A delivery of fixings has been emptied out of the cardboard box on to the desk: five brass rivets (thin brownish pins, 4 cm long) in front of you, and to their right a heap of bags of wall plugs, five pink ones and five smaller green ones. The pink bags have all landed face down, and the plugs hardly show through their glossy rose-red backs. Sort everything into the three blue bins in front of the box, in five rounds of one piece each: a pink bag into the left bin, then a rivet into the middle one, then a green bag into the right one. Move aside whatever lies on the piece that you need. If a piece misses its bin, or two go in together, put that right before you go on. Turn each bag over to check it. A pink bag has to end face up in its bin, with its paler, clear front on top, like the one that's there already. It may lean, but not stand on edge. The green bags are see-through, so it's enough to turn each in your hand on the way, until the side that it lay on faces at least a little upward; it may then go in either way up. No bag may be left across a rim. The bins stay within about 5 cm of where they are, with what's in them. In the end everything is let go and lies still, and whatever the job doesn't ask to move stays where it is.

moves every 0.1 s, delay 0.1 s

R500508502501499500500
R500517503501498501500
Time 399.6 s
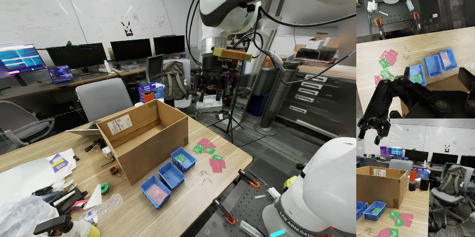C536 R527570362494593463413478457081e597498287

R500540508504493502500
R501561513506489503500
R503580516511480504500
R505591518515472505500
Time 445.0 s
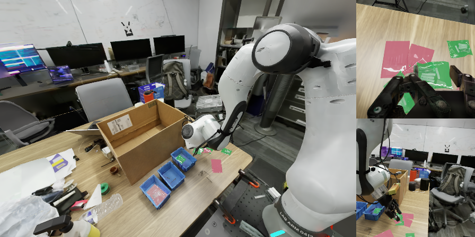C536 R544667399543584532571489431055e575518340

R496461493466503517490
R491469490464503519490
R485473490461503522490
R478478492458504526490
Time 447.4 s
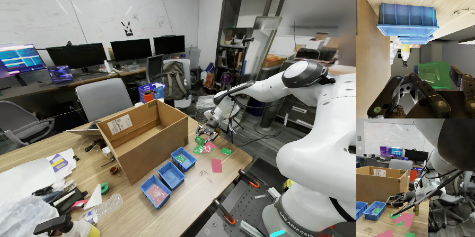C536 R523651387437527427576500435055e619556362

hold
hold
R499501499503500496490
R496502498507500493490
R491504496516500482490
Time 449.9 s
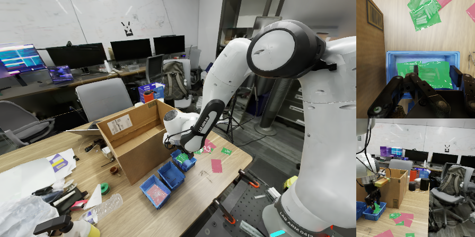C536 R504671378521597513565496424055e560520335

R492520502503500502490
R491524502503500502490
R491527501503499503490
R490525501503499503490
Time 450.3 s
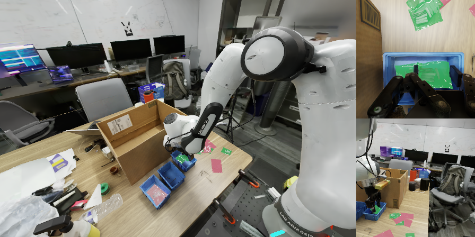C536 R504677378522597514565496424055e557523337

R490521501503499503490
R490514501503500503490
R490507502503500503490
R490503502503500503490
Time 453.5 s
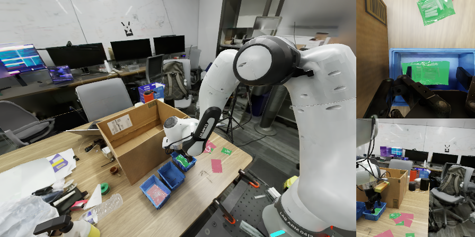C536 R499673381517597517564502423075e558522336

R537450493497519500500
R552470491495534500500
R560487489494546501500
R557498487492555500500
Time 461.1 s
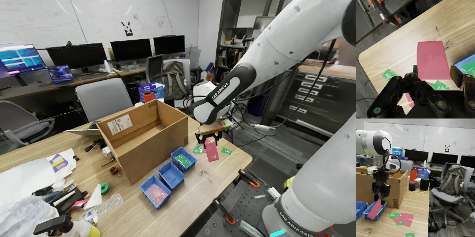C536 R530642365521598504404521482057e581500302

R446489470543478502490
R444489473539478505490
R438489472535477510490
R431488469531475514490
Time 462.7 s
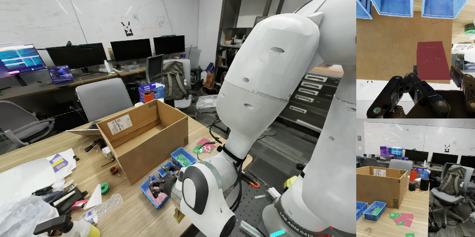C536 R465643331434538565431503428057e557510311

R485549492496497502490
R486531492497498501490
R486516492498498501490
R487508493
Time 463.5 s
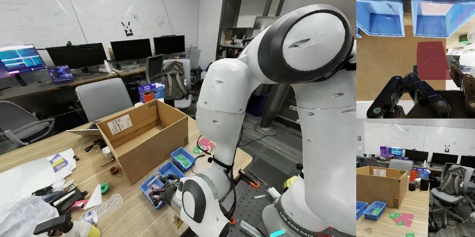C536 R462651329433538563432501427057e547519321

R498505498
R499503500
hold
hold
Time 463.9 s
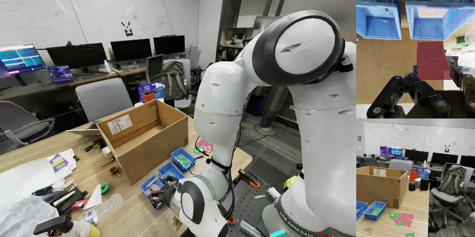C536 R461653329432539563432500426057e546520321

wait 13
R500503500
R500507501
R499519502
R498530503e484534532
R497538503e480543538
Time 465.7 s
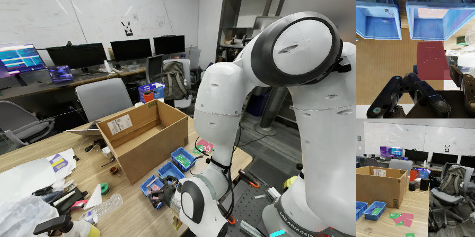C536 R461654329431538562433500426057e545522323

R496544503
R496540503
R495534503
R495523502e491530523
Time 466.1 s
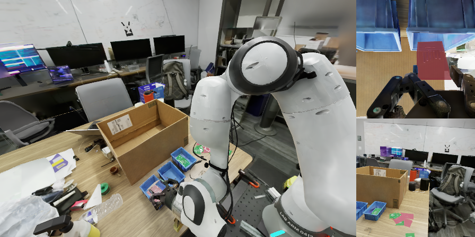C536 R461663329431539562433498426057e541530330

R496515501e495522518
R497510502
R498508501
R498506500
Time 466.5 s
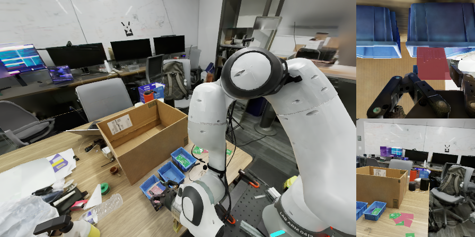C536 R461666330432539562432499426057e540534333

R498505499
R498505499
R499504499
R500503500
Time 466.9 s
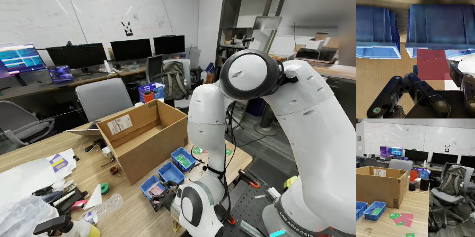C536 R460667330432539563432500426057e539536334

hold
hold
hold
hold
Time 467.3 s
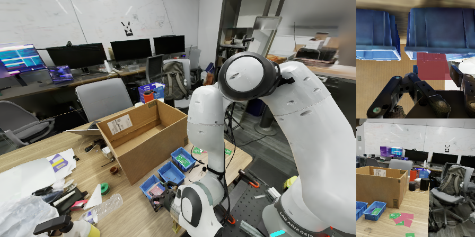C536 R460667330433539563432500427057e539537335

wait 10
R500499500500500500514
R500499500500500500513
R501499499499500500513
R501500499499500500509
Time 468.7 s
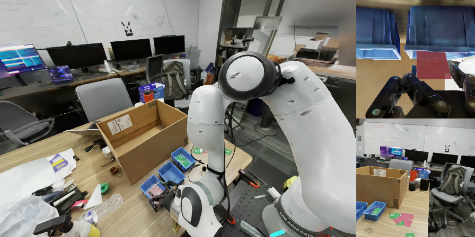C536 R460667330432539563432500427070e539536335

hold
hold
hold
hold
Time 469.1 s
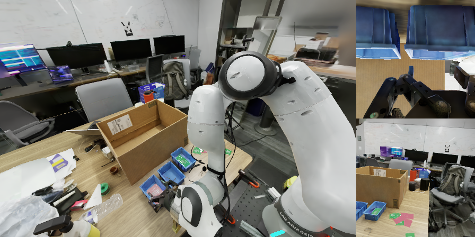C536 R460667330432539563432500426070e540536335

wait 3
R504495498
R508490495
R521484494497501495500
R534479495494503490500e537464499
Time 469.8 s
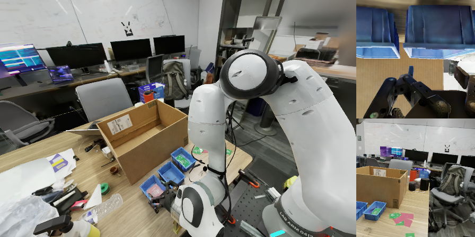C536 R463665327433542561432499426070e544532334

R551484505488506479500e556450498
R564489515484508470500
R566495523481509463500
R562496524480510461500
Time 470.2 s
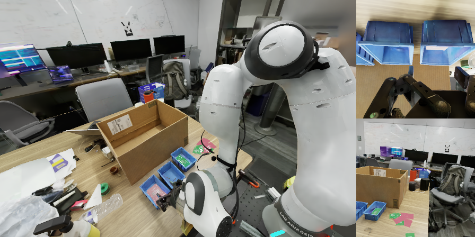C536 R481665330456571555427507432070e557521333

R551496519480509463500
R541496514480509465500
R536498512479508468500
R535501512477508470500
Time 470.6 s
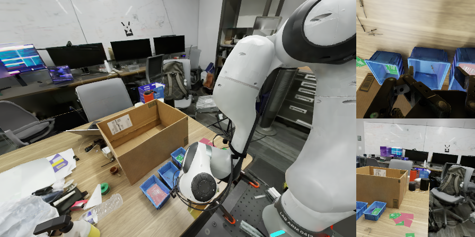C536 R497665334493591540424521439070e568513329

R546504516474508477500
R557507519472509482500
R567509522474507494500
R574511522476506504500e548491500
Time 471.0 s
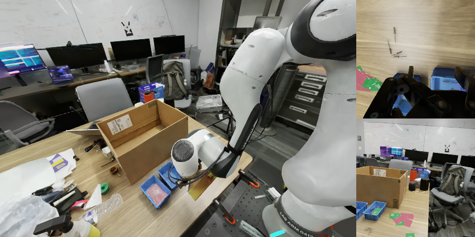C536 R513666340511598515421518442070e578511330

R572515518482504509500e543494502
R569519516487503510500
R548527510493501507500
R528534505496499505500
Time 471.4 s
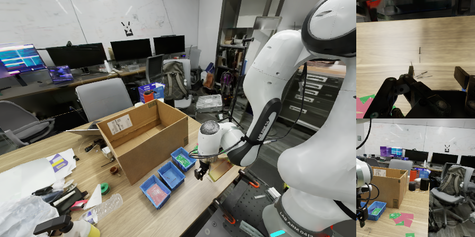C536 R532671345503600502417504444070e588511333

R509535501497499503500
R497534498497500502500
R491530500497500502500
R491526502
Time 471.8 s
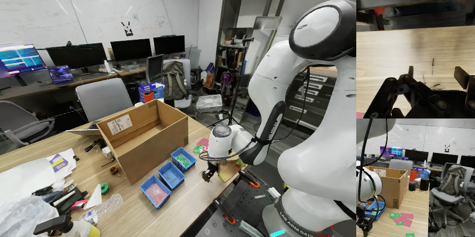C536 R536679344500600500417500444070e591517341

R494522504
R496520505
R498518505
R499516505
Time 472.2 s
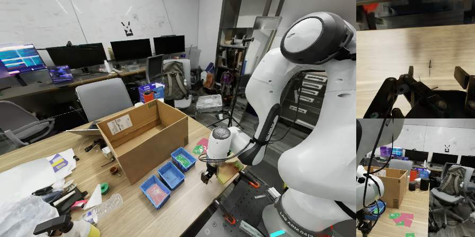C536 R535681344498600498417498444070e592520345

R500516505501499497500
R501515505501499497500
R501515505501499497500
R501514505
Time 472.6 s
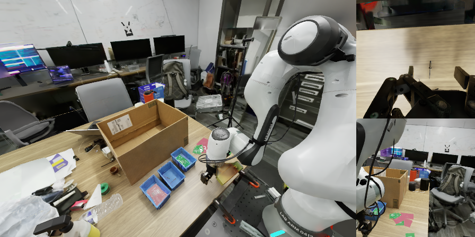C536 R535683344499600498417498444070e592522346

R501514505
R501513505
R501512505
R501511505
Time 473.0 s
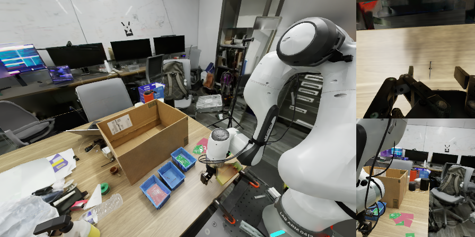C536 R535683344499600498417498444070e591523347

R501511505
R500510504
R499507502
R499504501
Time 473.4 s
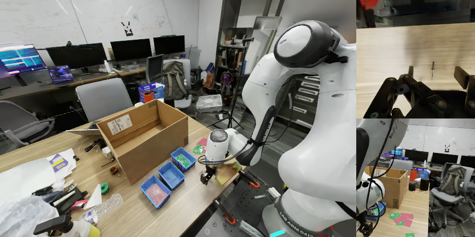C536 R535686345501600499417500444070e591524349

hold
hold
R501498500
R501498500
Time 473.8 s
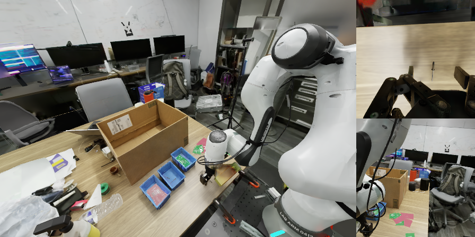C536 R535686346501600499417500444070e591525350

R501498500
R501498500
R501498500
R501498500
R501498500
R501498500
R501498500
R501498500
R501498500
R501498499
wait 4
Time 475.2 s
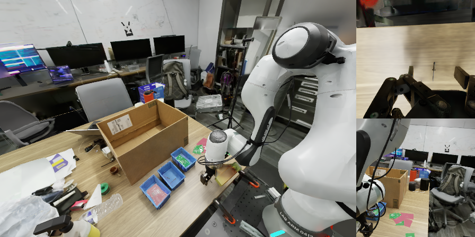C536 R535686345501600499417501444070e591525349

hold
hold
R498501499500500501460
R498502498500500501460
R498502498500500501460
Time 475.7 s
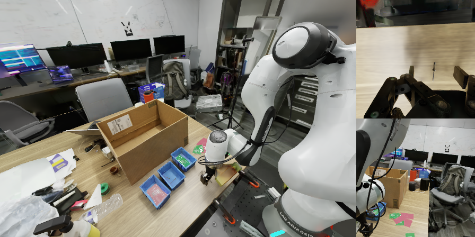C536 R535686345501600500417501444058e591524349

R498502498500500501460
R498502498500500501460
R498502498499500501461
R498502499499500500471
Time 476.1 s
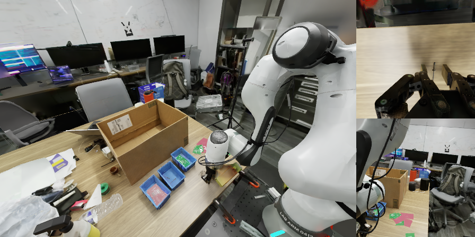C536 R535686345501600500417501444019e591524349

R498501499499500500480
R498501499499500500490
R498501499
R498501499
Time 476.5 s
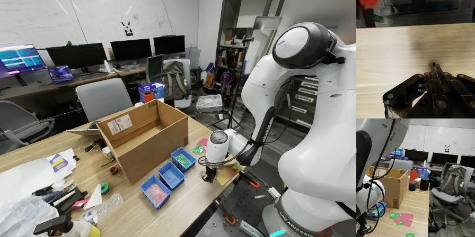C536 R535686345501600500418501443002e591524349

R498501499
R497494499
R496486500
R492465502505496503497
R491447504511492506497
R487443507519488509497
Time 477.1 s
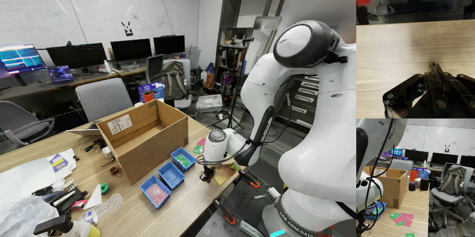C536 R528679344494600502420497440002e589519343

R486446509525485509497
R477460510532481509497
R467471511535477509497
R456481513531472504497
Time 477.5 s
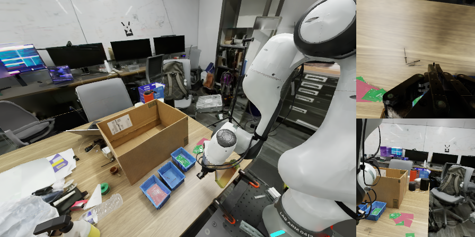C536 R519668346481594527434509425002e584511333

R447486514526468498497
R449489514514471492497
R453491514504473488497
R463496514496479485497
